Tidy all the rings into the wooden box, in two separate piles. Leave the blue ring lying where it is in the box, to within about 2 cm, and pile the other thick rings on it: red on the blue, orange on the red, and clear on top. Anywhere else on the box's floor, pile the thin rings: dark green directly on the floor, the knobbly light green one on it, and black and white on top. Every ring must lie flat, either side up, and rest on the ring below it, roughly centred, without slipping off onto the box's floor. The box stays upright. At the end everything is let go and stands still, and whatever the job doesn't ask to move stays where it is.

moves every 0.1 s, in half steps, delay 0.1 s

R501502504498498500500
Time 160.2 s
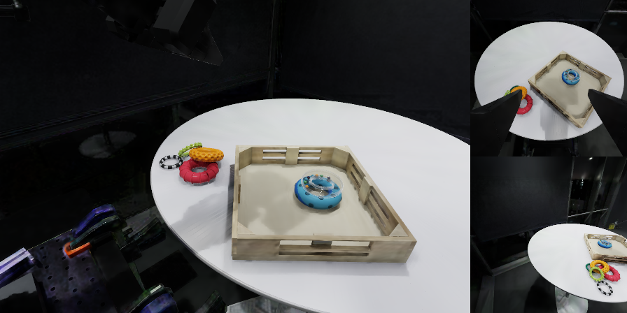C531 R489518348561560552566498424086

R503506517492494501500
R507514532484488501500
R508524548474480499500
R505536564467474500500
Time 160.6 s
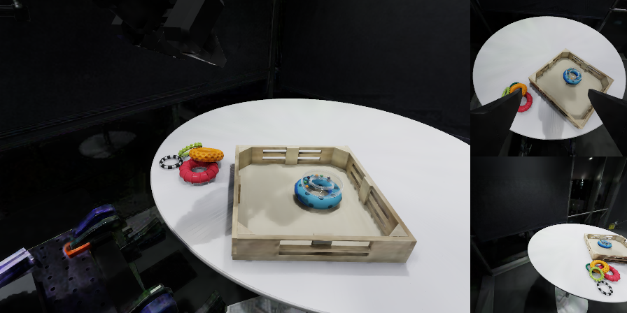C531 R490521354557566550571491431086

R503546576461468501500
R499558585455462500500
R494568592453456500500
R483580595449454499500
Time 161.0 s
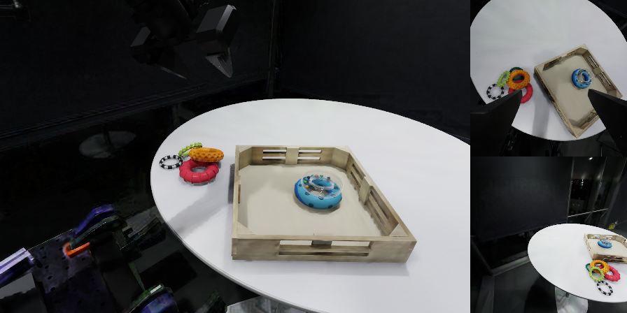C531 R490533370544580541587475457086

R475590597449450499500
R465598593449448499500
R458602586451446499500
R452604575454448498500
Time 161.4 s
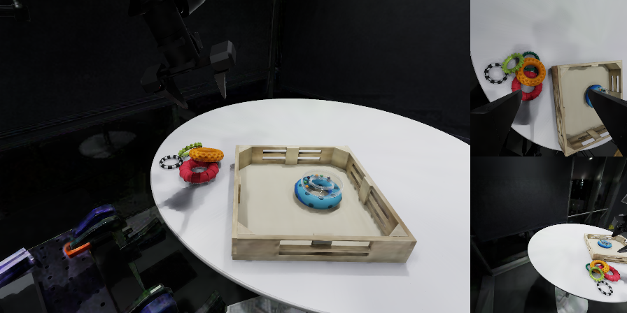C531 R483553388531592524595468501086

R450600564456450498500
R448594552460454499500
R452582540466460498500
R458570529474466499500
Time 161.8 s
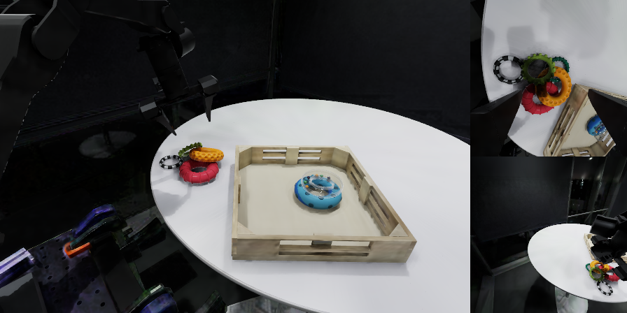C531 R473573398526597506588474541086

R470552519480476500500
R484530509488486500500
R493510505496494499500
hold
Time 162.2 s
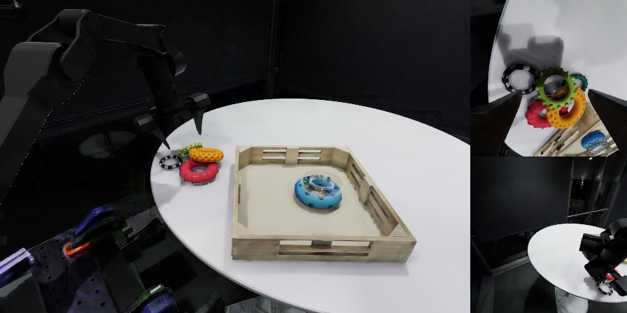C531 R468580401525597499582479553086

hold
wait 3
R511506498
R518516491
R516514493502500502500
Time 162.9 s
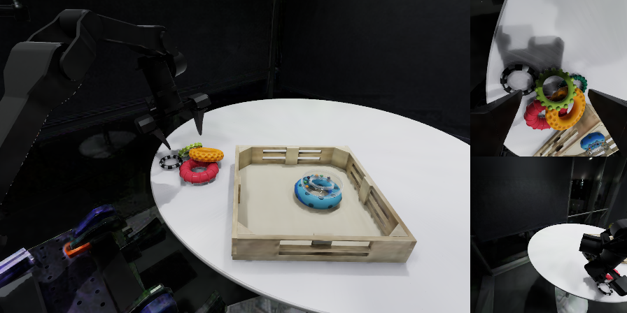C531 R469581400525597499582479553086

R509518497
R508520501
R508528499
R504518499
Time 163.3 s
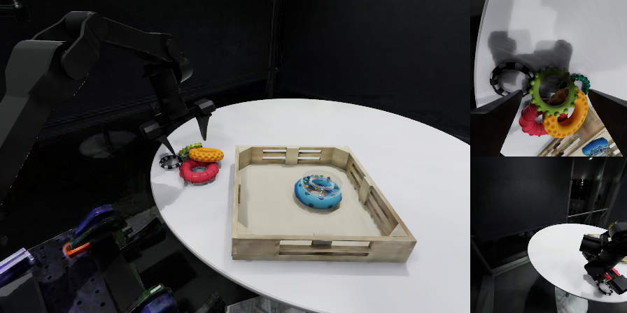C531 R472585399524597500582480553086

R502510500500500500493
R502508500500500500493
R502506502500500500475
R500504500500500500481
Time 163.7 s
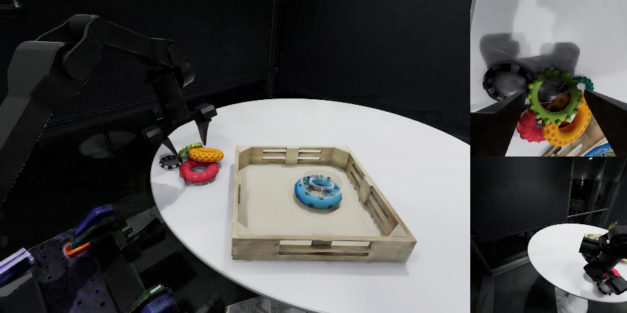C531 R472587399524597500583480553072

R500500500500500500488
R500498500500500500492
R500498502502500500492
R500500502500500500492
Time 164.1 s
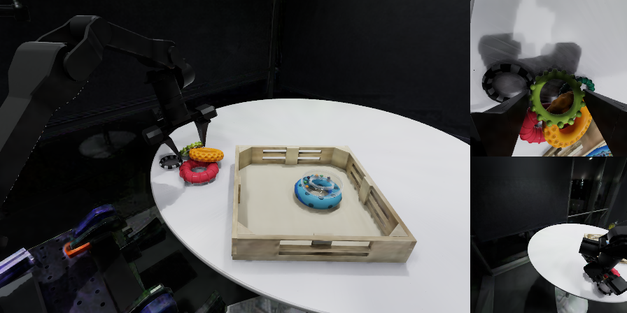C531 R472587399524597500583480553065

R495478503
R491458506
R510430502511508498490
R531416497519518497490
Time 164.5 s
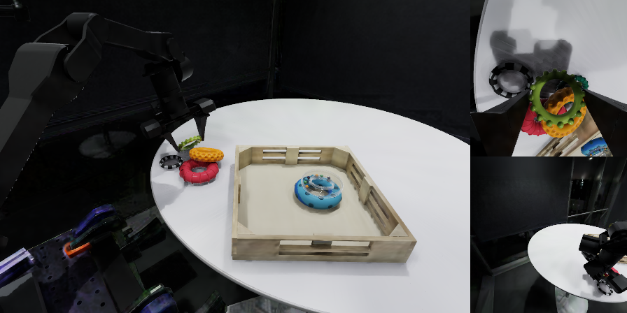C531 R471580400524597501583479552064

R542410493523522496490
R540408491523520498490
R521446494513512498490
R508482499504504499490
